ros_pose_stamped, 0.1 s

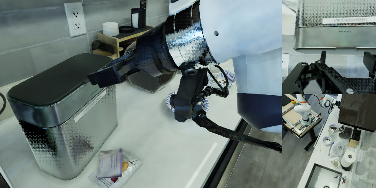R 412 484 236, 72 50 -48, -57 82 0, 68. Camera 78 571 401, 75 -38 -54, -45 -89 1
pose: {position: {x: 0.4119, y: 0.4842, z: 0.2359}, orientation: {x: -0.259, y: 0.820, z: 0.151, w: 0.487}}
gripper: {position: 0.0677}

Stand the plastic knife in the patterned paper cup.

pose: {position: {x: 0.3949, y: 0.4698, z: 0.2368}, orientation: {x: -0.258, y: 0.818, z: 0.158, w: 0.488}}
gripper: {position: 0.0680}
